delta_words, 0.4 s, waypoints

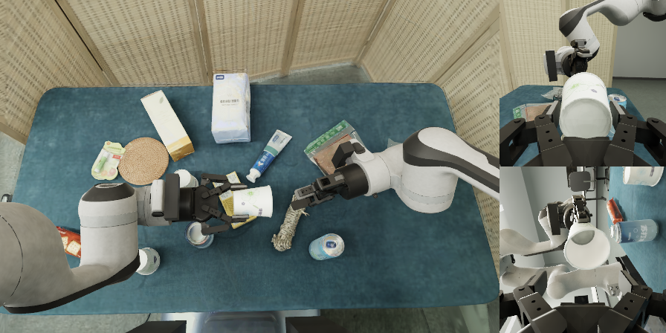R 114 650 150, -94 4 -33, 6 100 -5, 85. L -8 657 147, 100 7 6, 6 -3 -100, 58. Camera 876, 1 94 33, 100 -2 0

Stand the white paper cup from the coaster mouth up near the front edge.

R left 4 down 5 away 4 tipaway 2 ccw 3 tipleft 3 L right 13 up 2 near 9 tipaway 1 tipright 3 close 1
